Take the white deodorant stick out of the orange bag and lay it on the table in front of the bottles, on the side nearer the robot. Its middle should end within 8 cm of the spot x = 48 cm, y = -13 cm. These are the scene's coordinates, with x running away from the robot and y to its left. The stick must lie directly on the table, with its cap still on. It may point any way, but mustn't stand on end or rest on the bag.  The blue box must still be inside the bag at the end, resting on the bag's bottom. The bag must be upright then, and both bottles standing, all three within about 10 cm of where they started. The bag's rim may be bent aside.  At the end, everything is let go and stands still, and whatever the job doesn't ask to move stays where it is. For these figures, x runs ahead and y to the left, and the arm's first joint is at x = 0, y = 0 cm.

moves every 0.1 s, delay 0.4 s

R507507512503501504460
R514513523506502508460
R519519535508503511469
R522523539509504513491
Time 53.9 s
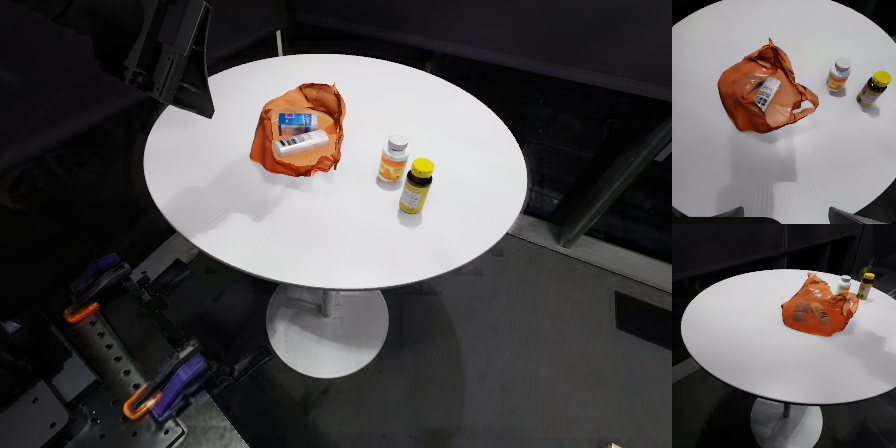C548 R457555349543568559581500441074

R521520541510504513509
R521516542512504513500
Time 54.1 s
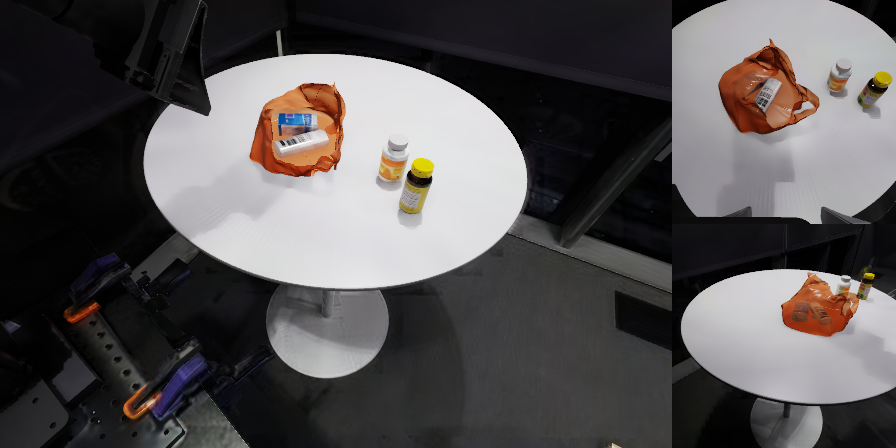C548 R458556351542568561581503441039

R522514542513504512500
R522515542513504512500
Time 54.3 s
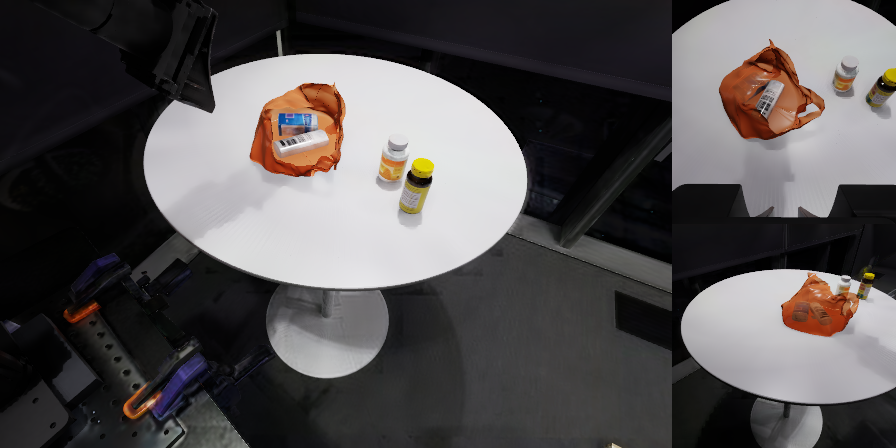C548 R462561356539569561579509439032

R521516542513504513500
R521517542512504514500
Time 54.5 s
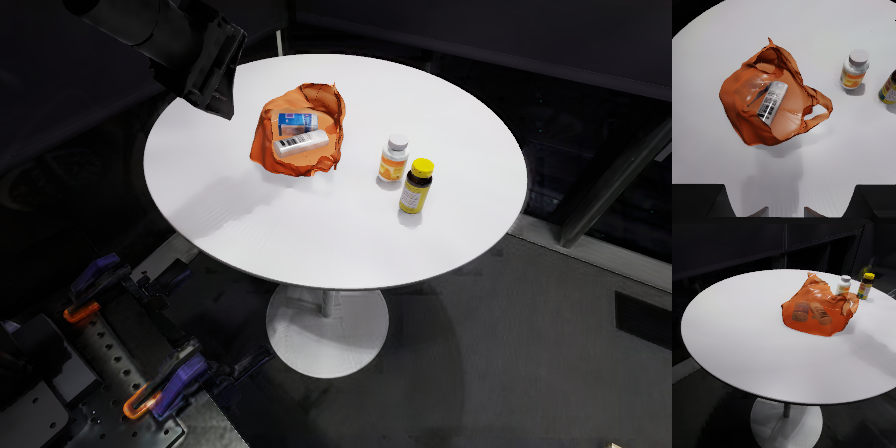C548 R465565362536569563576517438031

R522517542512504514500
R521516539511504513500
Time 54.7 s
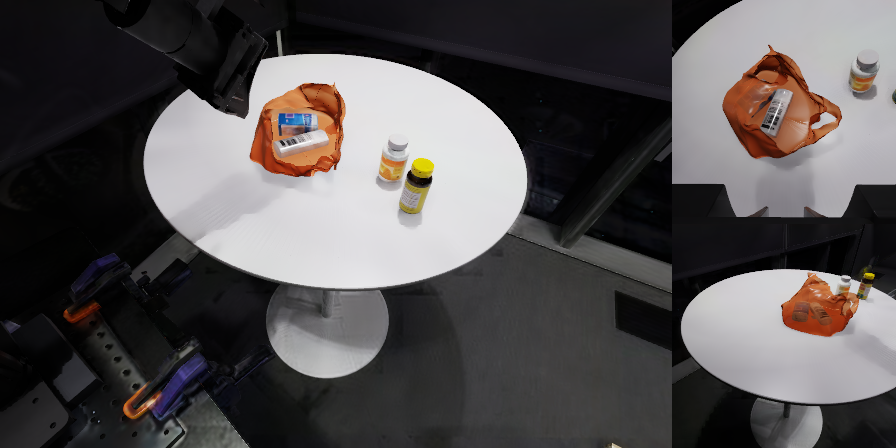C548 R468567368533568566574525437031

R514512528509503510500
R511510523508503509500
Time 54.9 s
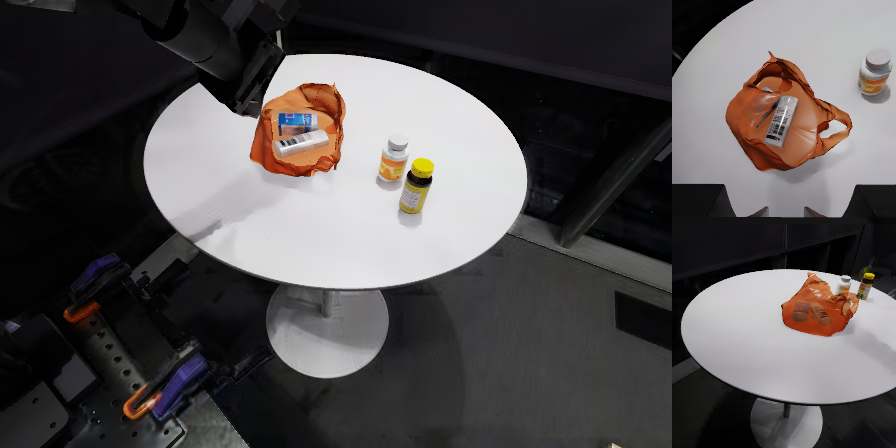C548 R472570374530566568571532437031

R510509520507502508500
R512509521506502507500
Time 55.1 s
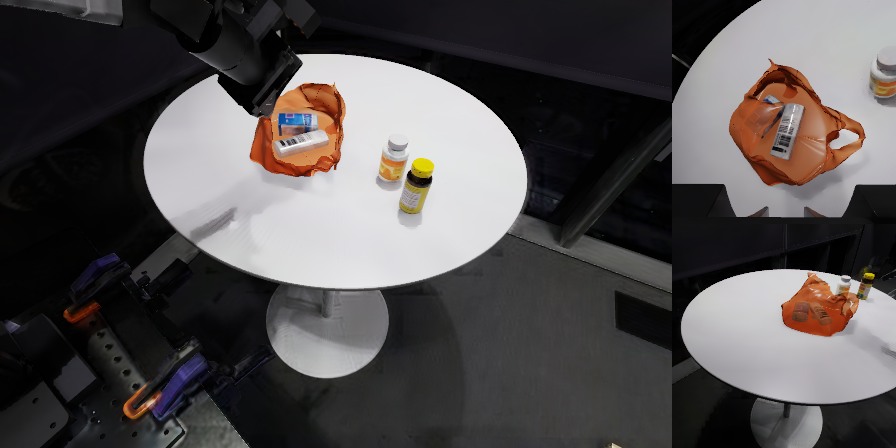C548 R475573380528565571567540438031

R511511518505502507500
R508512513504502507500
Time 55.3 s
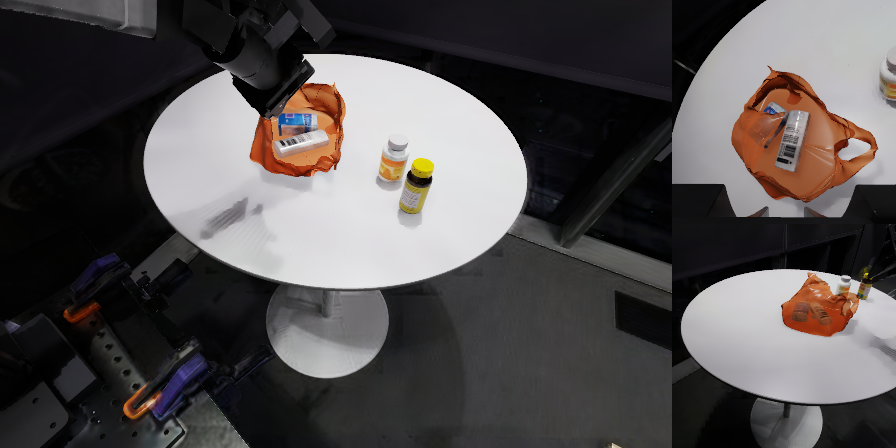C548 R477575383526563573565545438031

R507511510503502506500
R507510509502502505500
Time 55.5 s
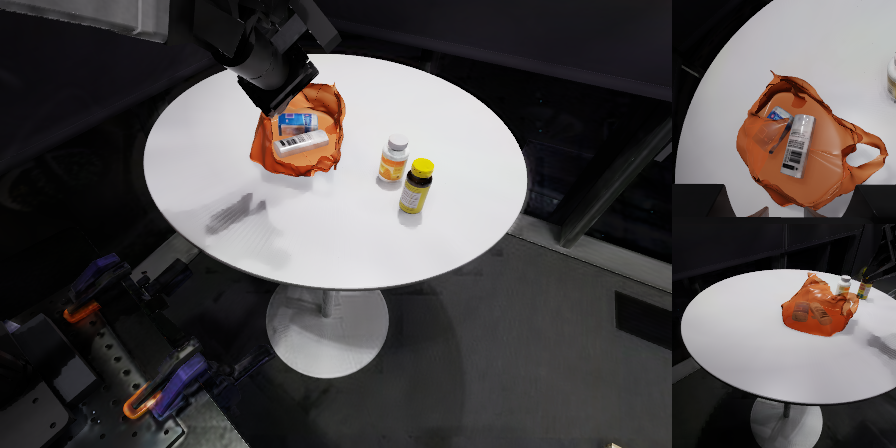C548 R479575387525561575563549439031

R507509509502501505500
R507510509502501505500
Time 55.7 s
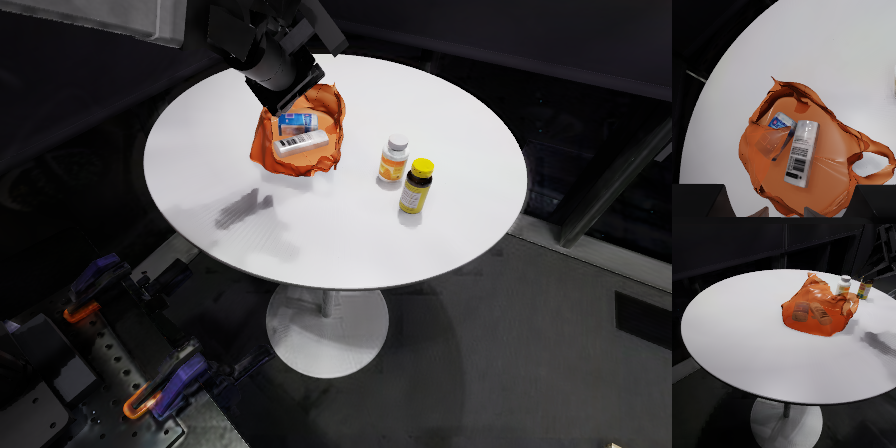C548 R480576389524560576561551440031

R506511508502501505500
R505511505501501504500
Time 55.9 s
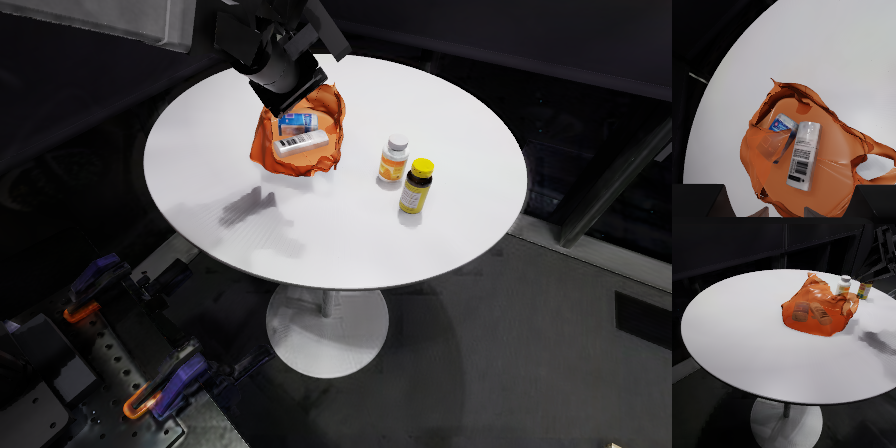C548 R480577390524560577560553440031

R503510503500501503500
R502508501
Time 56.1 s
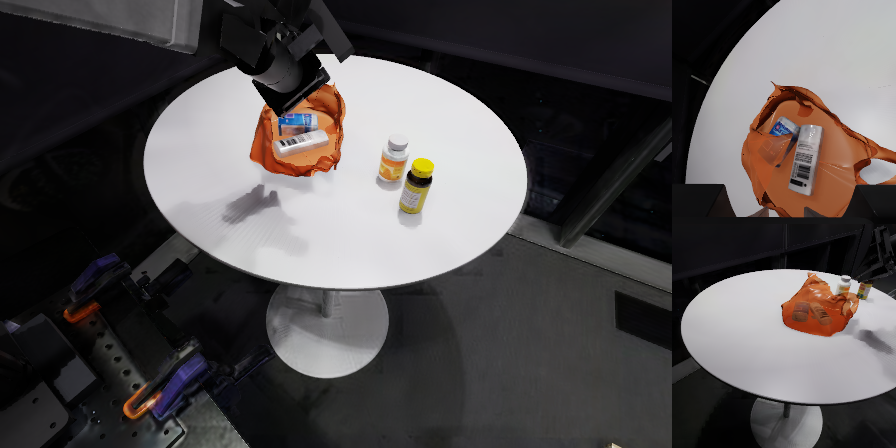C548 R481577392523559577559555441031

R503507501
R503508501
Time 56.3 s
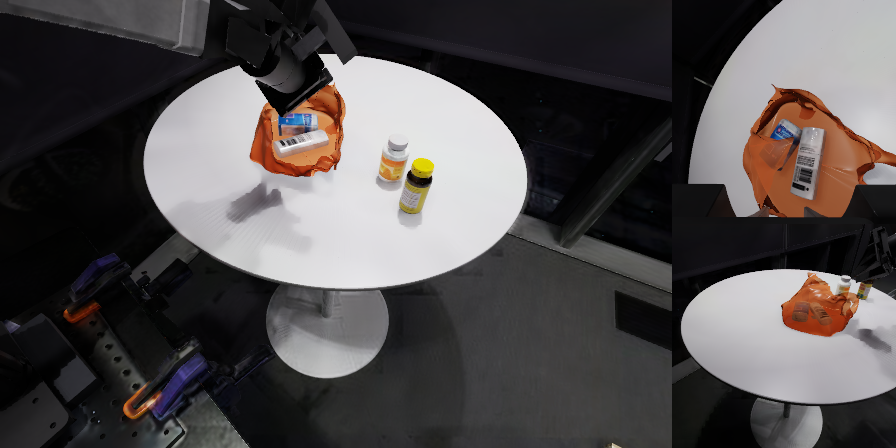C548 R482578393523559578558556441031

R502508501
R502508500
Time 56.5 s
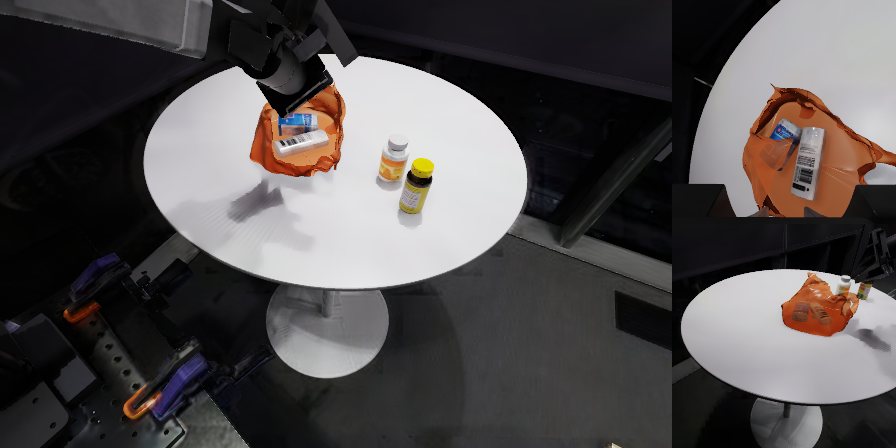C548 R482578393522559578558556441031

R501506499
R501503499
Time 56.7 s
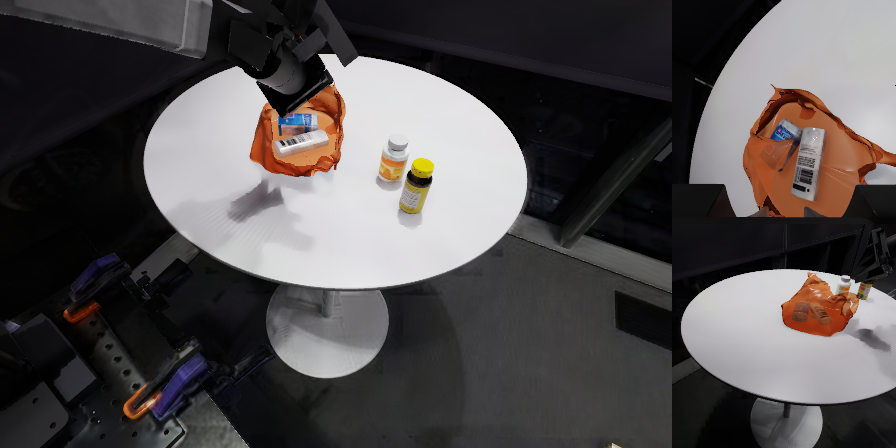C548 R482578393523558578558556441030

hold
hold
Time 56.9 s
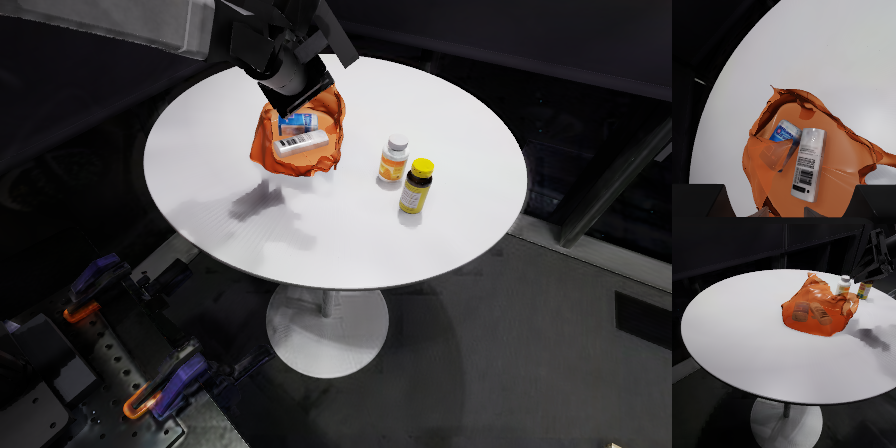C548 R482579393522559578557557441030

hold
hold
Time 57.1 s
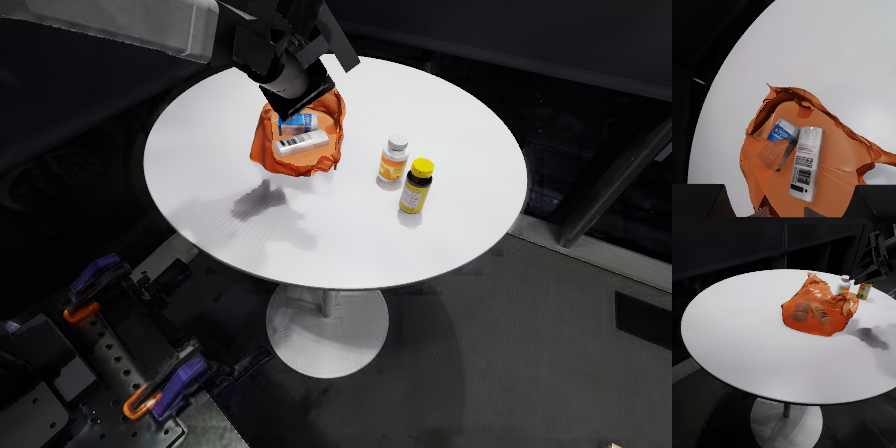C548 R483580393522559577556557440030

R506508511502500502469
R513517522505501503469
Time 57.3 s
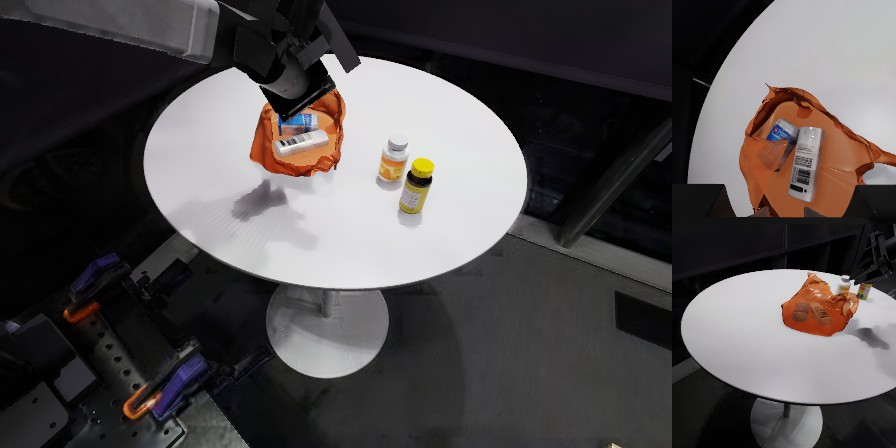C548 R483580393522559578556557440030

R513518522505501503484
R515525519505502503500
R517524518507503503500
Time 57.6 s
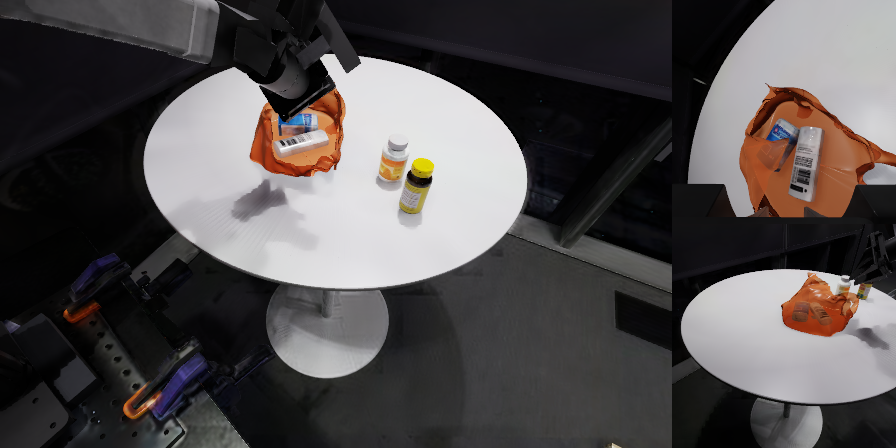C548 R483580393522559578556558441016

R520517518508503502500
R514521520509505501500
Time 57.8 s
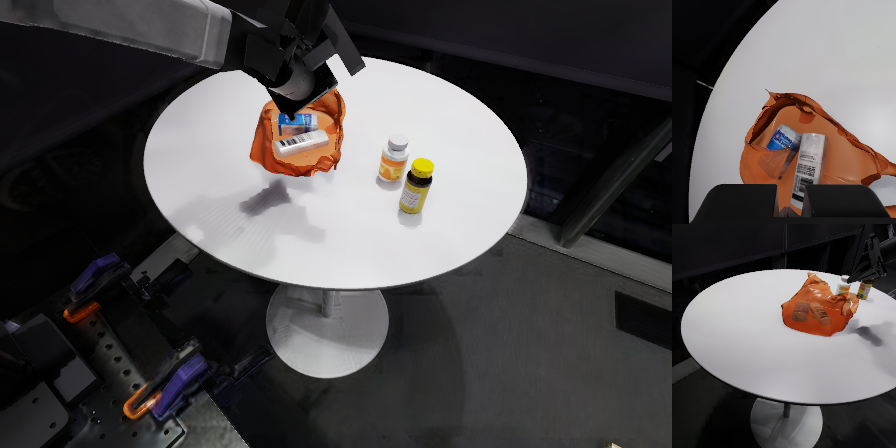C548 R486584398521558579555560442000

R507524522509505501500
R502522523509505500500
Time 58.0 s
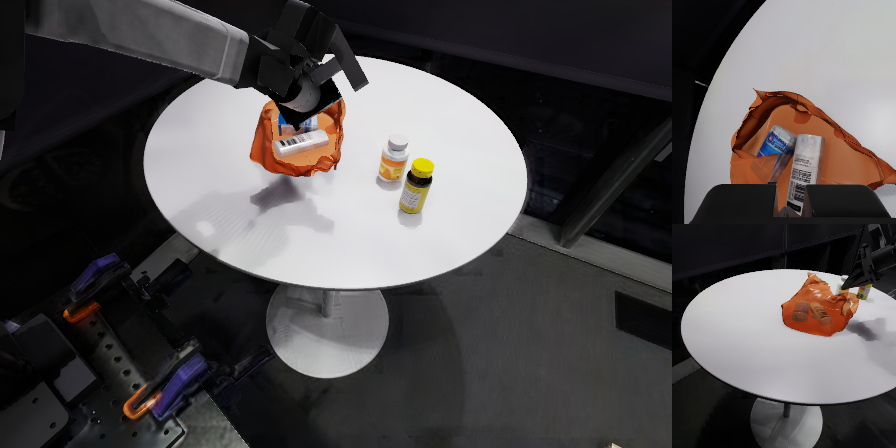C548 R487590400520557579553562442000

R489526521507505501500
R474528520504505502500
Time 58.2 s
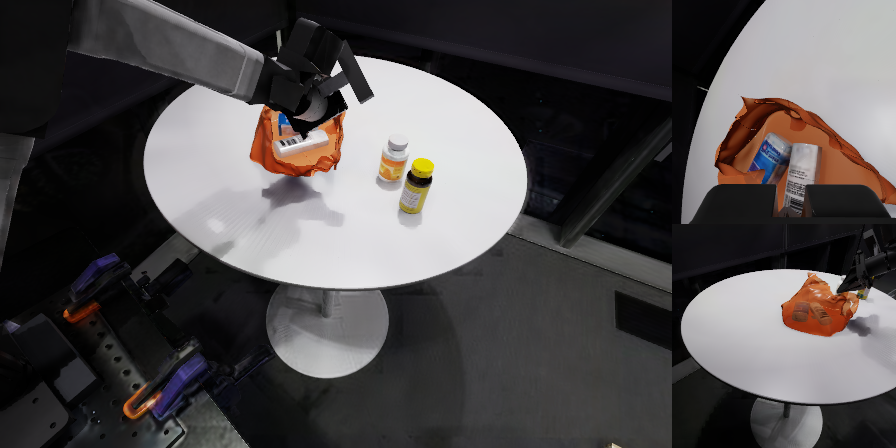C548 R490594402521555581550565443000

R459522518502503502500
R454516516
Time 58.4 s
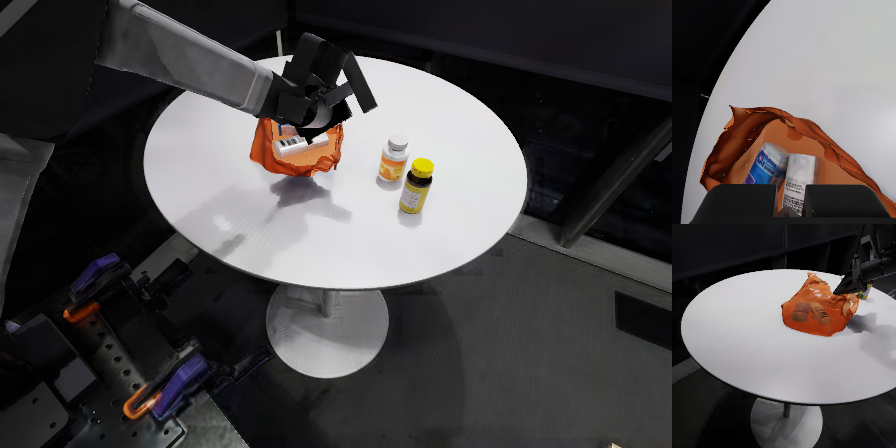C548 R493597405524550583549568445000

R466508510
R472505508502503499500
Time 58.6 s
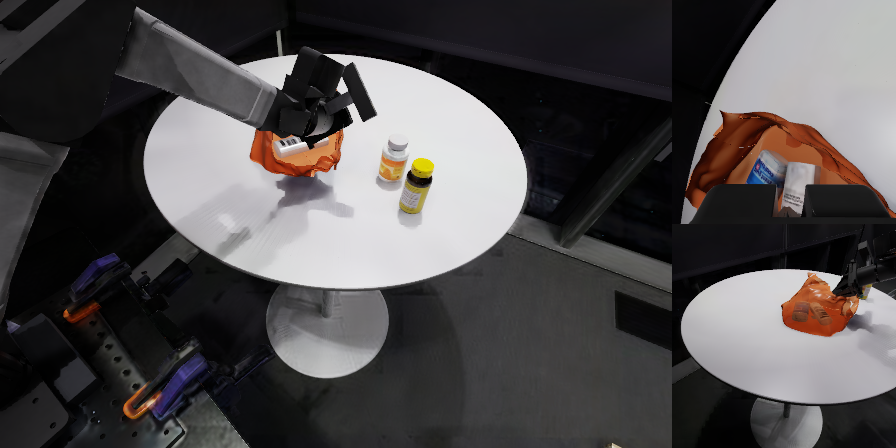C548 R490601408525549584547570446000

R474502509503504499500
R476505510504503499500
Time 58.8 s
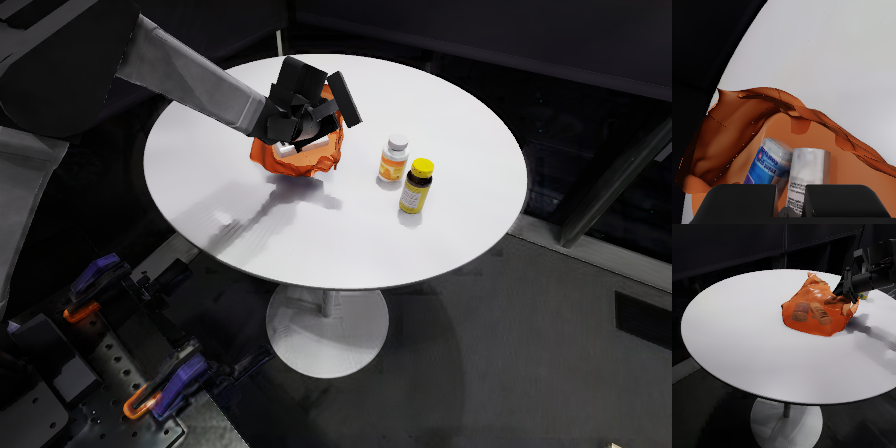C548 R482605411523549584546571446000

R476507512504502500500
R484507509502502498500
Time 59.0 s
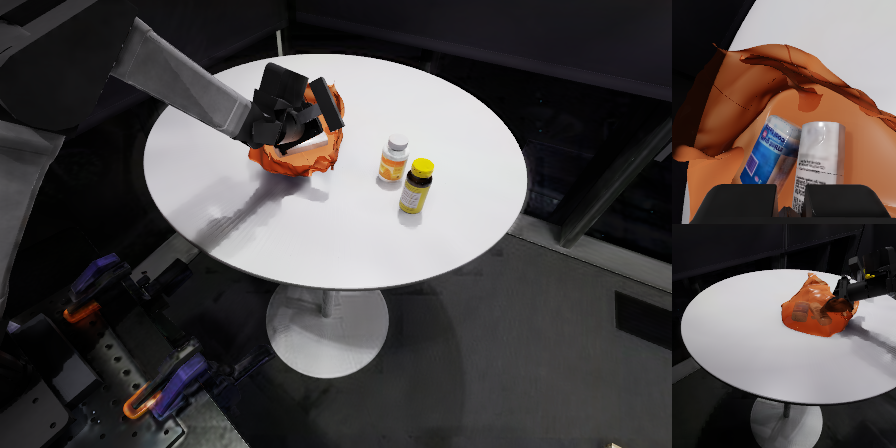C548 R477608412522550584545571446000

R491513504498502497500
R498518495492502493500
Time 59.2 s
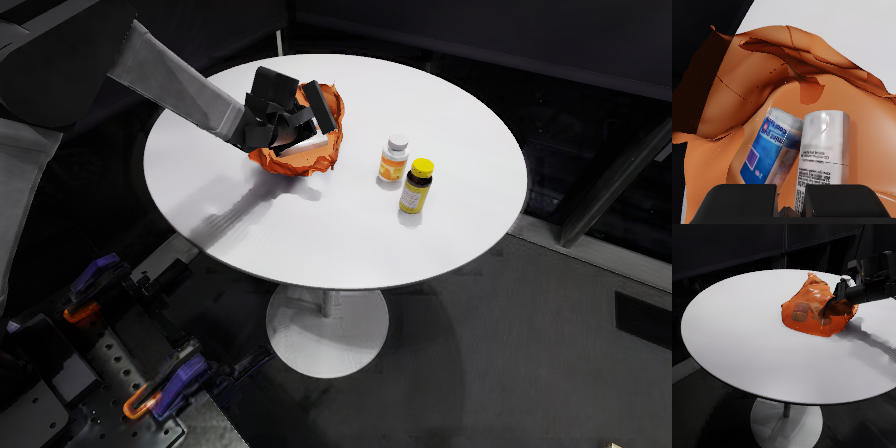C548 R474610413524549584544572446000

R500520489488502490500
R503518483483500485500
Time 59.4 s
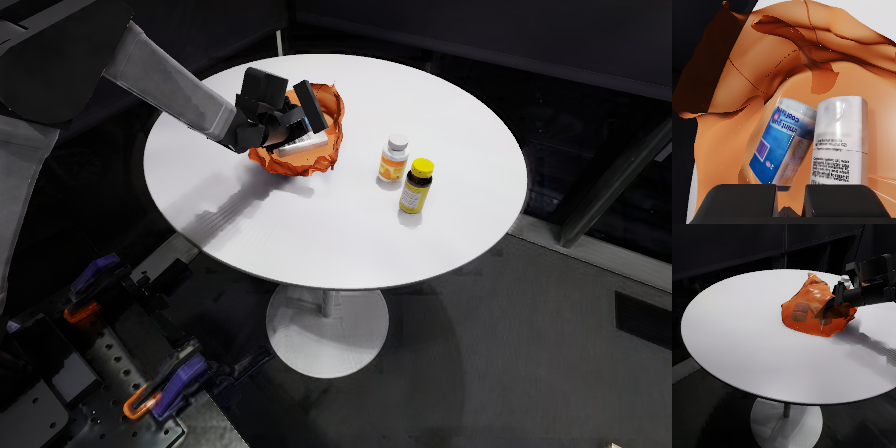C548 R470608416523545586546573449000

R504517478479499482500
R506513473477498480500
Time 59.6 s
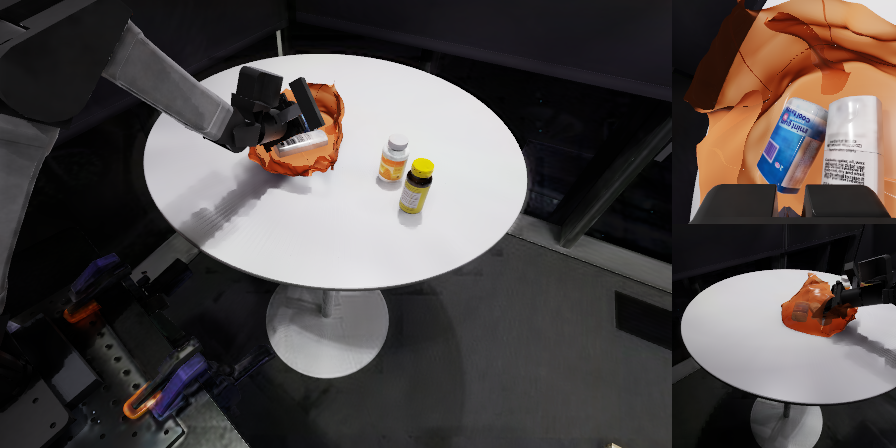C548 R471609417525545586546572448000

R509509468475498479500
R512508464474499479500
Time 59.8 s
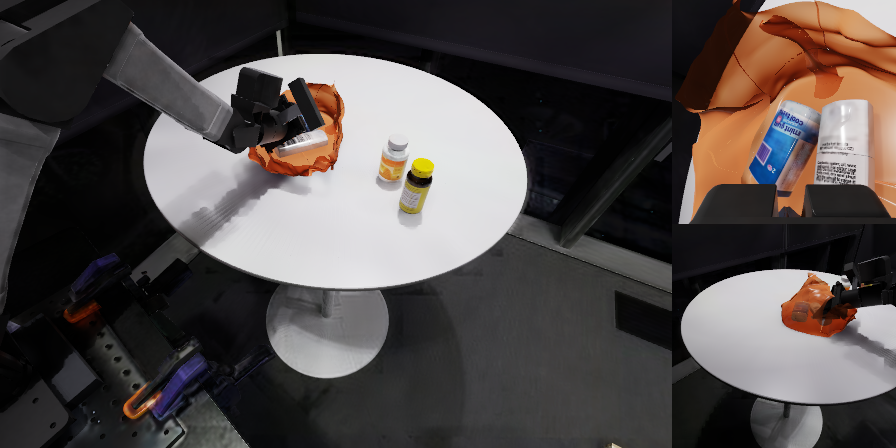C548 R472611416529547583550567445000

R515507460474499479500
R514506460476498481500
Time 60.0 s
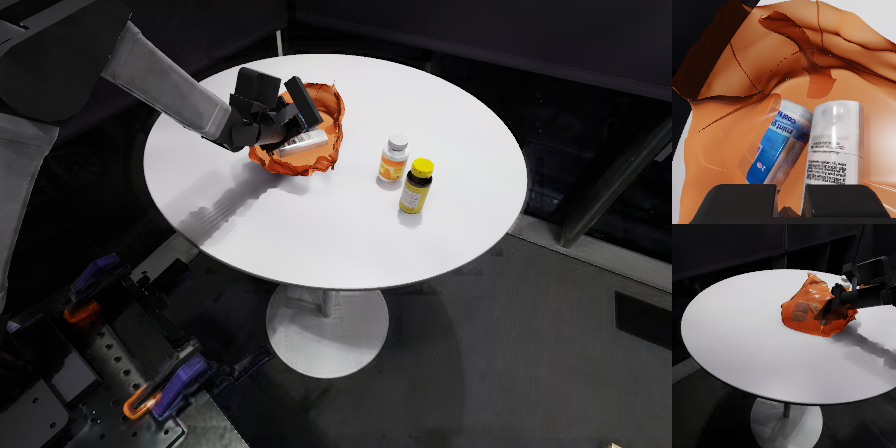C548 R473612414532550581556559442000

R513505461477497483500
R506497469483495486500
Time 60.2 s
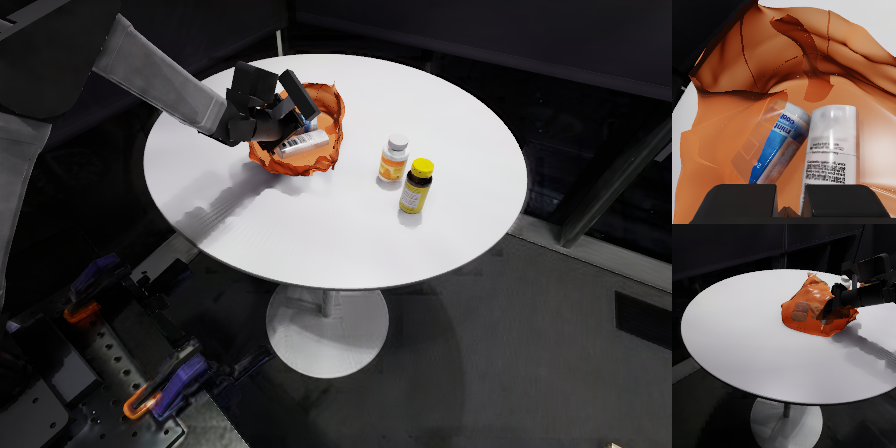C548 R474612412535553577562548438000

R503488475488493488500
R502478479493491491500
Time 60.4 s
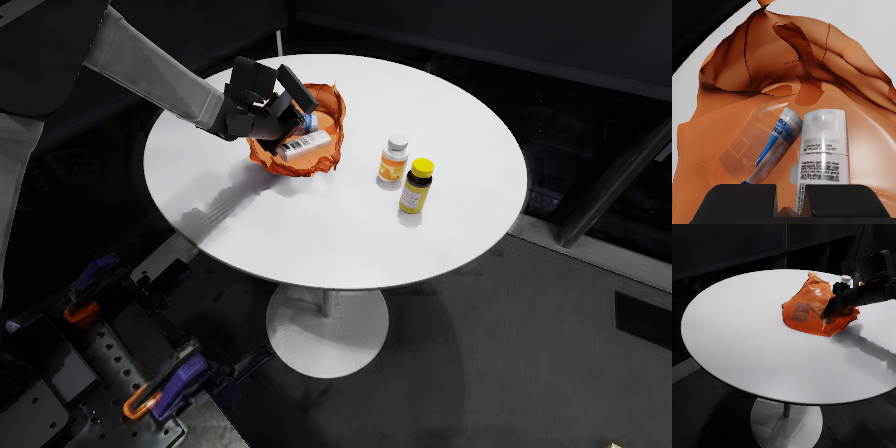C548 R477612409540555573567537436000

R504469481496490493500
R505472483498491495500
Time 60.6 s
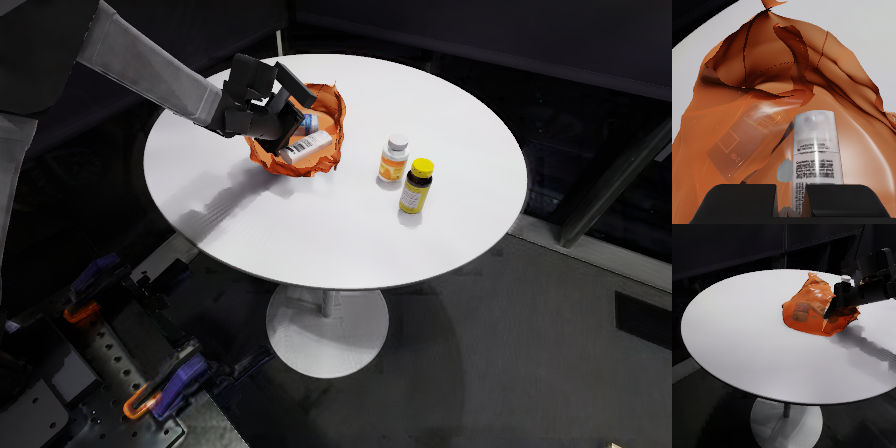C548 R478612406542558570571527435000

R503479483498492497500
R498489484497492499500
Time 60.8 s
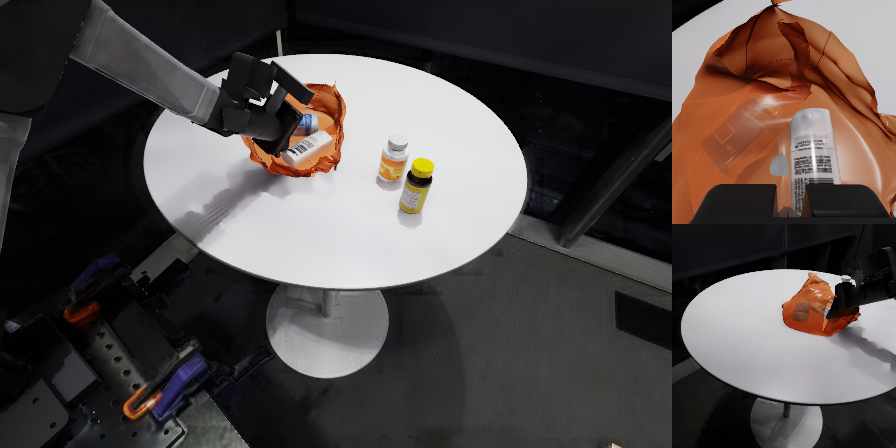C548 R478611404542558570574522437000

R495496484496493500500
R494496483495493500500
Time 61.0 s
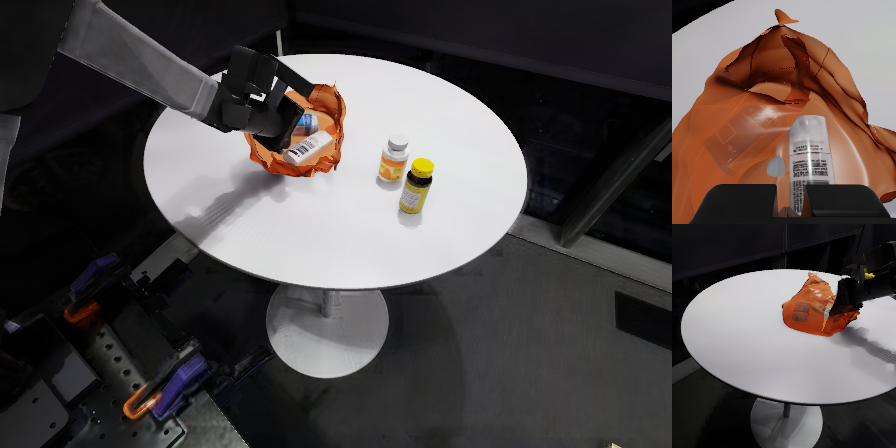C548 R481606403541557572577520440000

R494494485496495500500
R494492488497496500500
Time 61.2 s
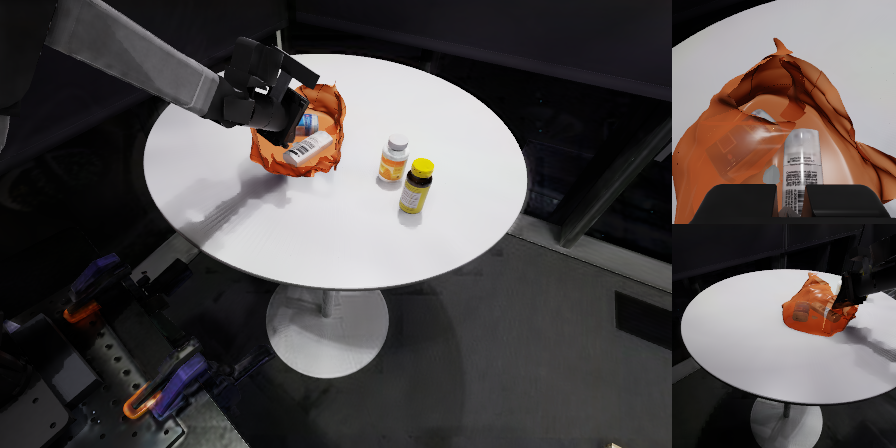C548 R482604402540555573579519442000

R494492490498497500500
R494493491498498500500
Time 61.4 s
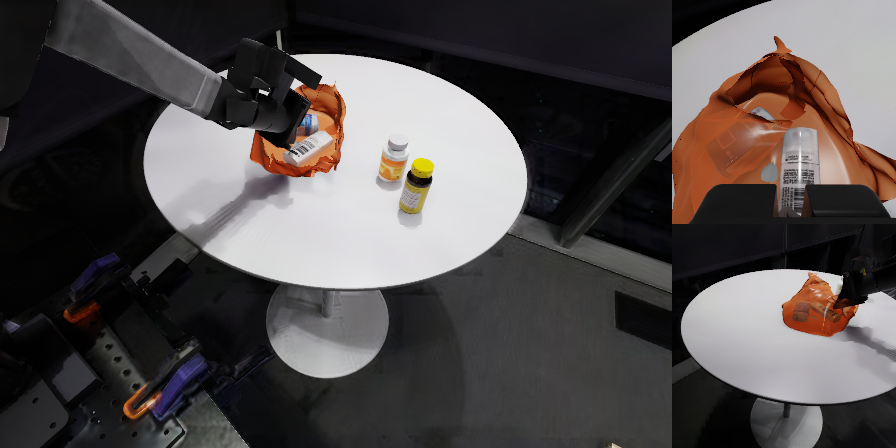C548 R482605400538556574581519444000

R494494491
R495494491
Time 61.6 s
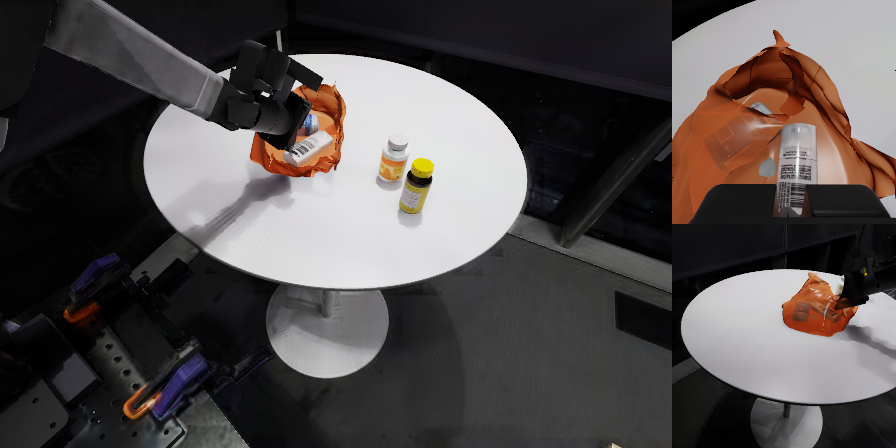C548 R483604400537557574581519445000

R496494493
R498496496
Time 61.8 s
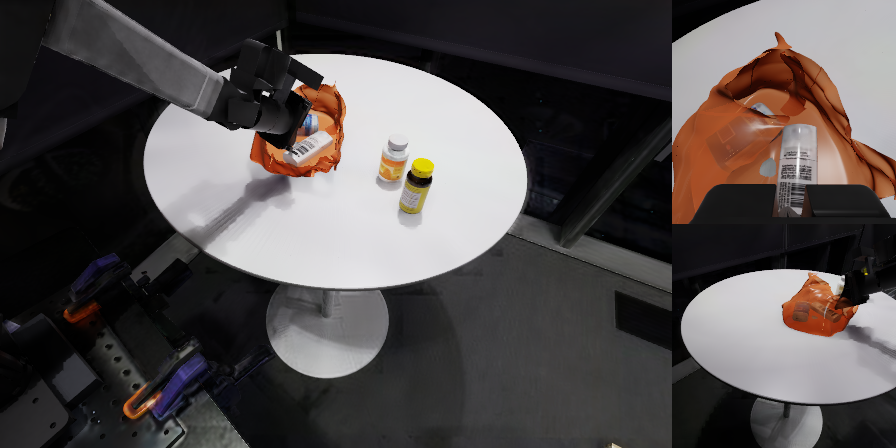C548 R482604400536557574582519446000

R499500497
R499503498
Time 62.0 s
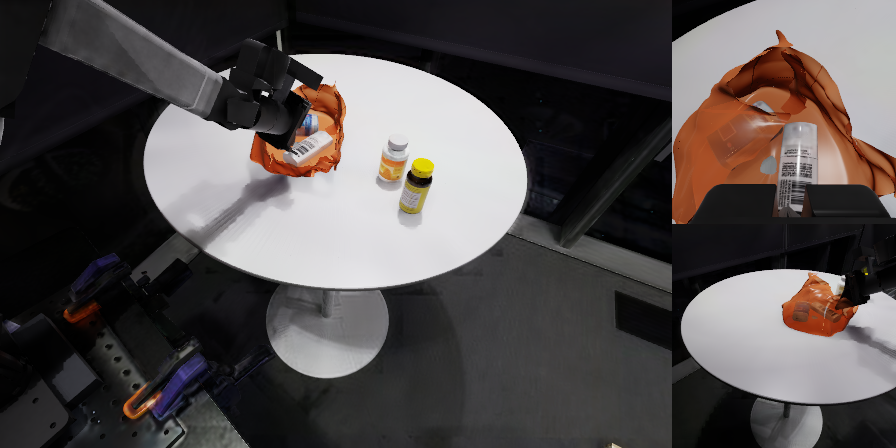C548 R482604398535558574582519446000

R499504498
R500502499
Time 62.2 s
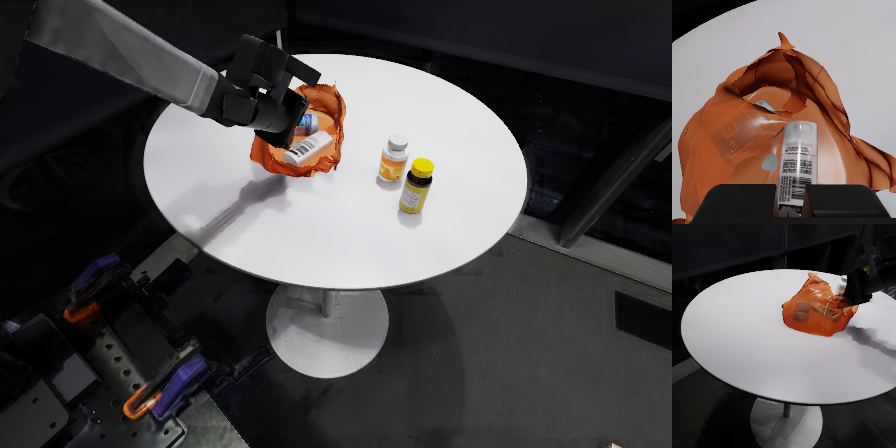C548 R481602398535557574582518446000

hold
hold
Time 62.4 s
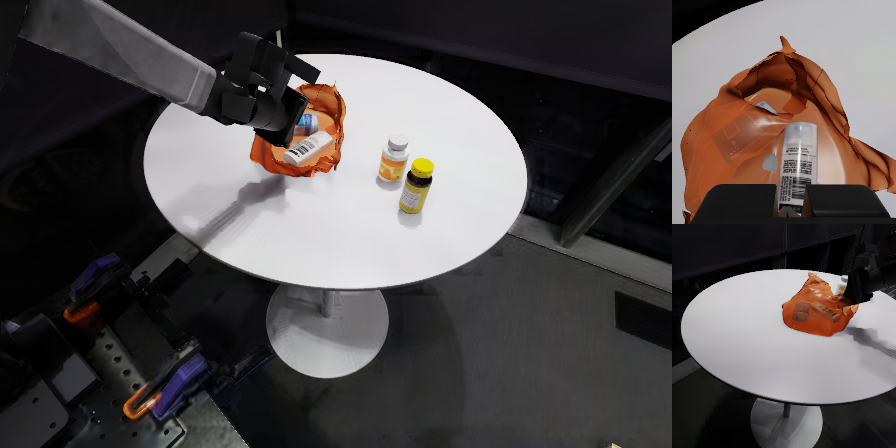C548 R481602397535558574582518446000

hold
hold
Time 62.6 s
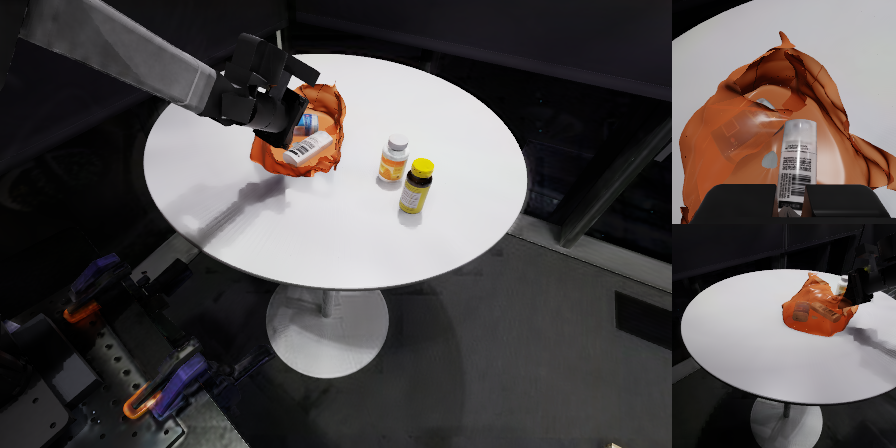C548 R481603397535558573582518446000

hold
R502502501497501504540
R503504502495501509540
R504505504493502513540
R505509506492502516531
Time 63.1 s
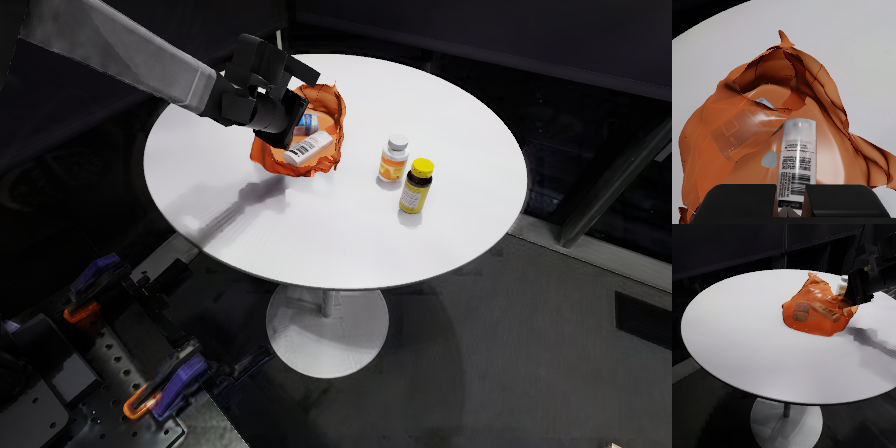C548 R481603397535558573582518446000

R500518502492502514513
R495524497492501512506
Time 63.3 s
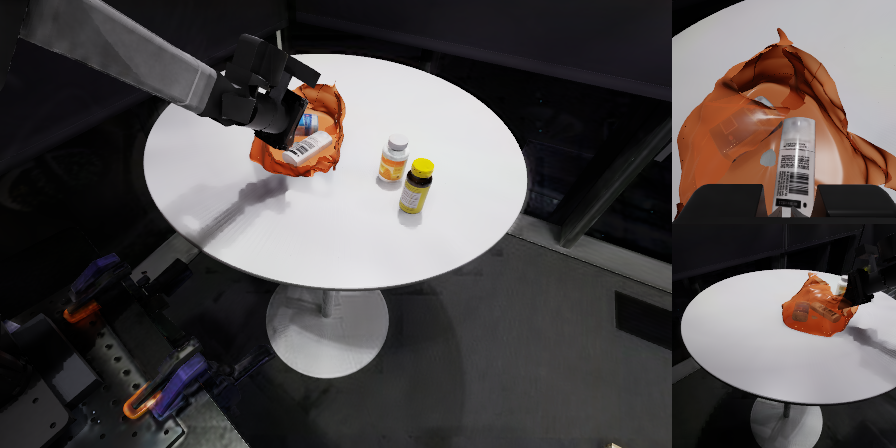C548 R481602396534561572582518446029

R491526496494501509500
R494522500496500506500
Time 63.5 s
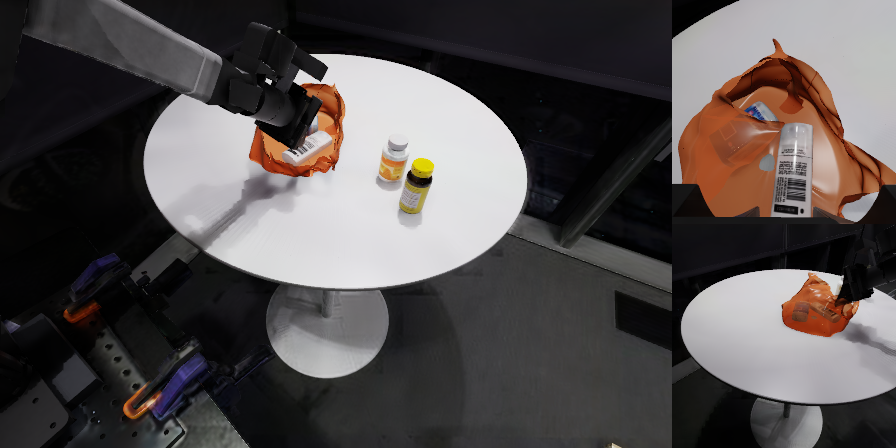C548 R484599399532562572581521445053

R498520504498500504500
R500521505499500503500
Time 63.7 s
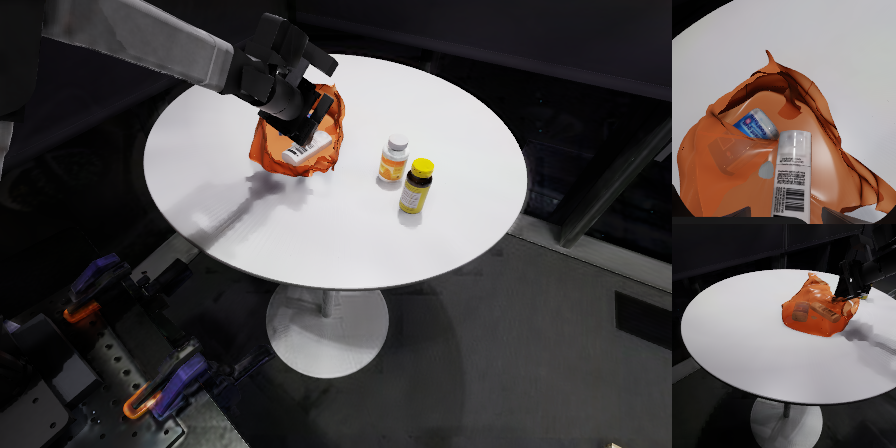C548 R484600398530566569579524444060

R501524506
R502524507
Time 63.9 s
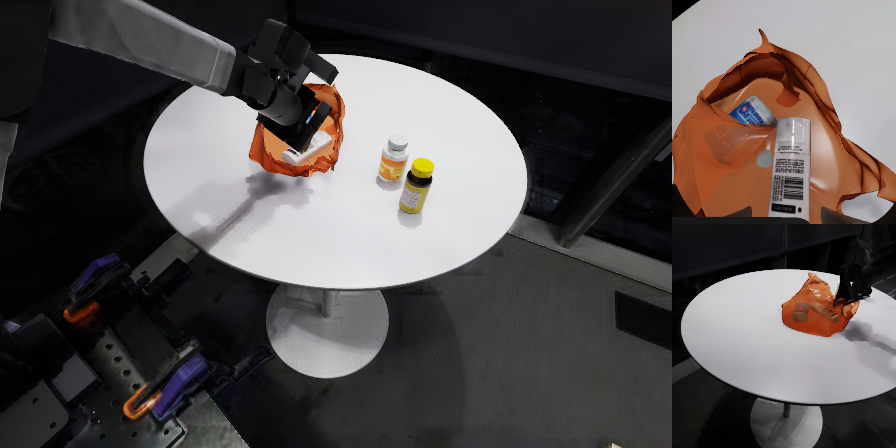C548 R483602397528568568578524443060

R503521508
R504518508
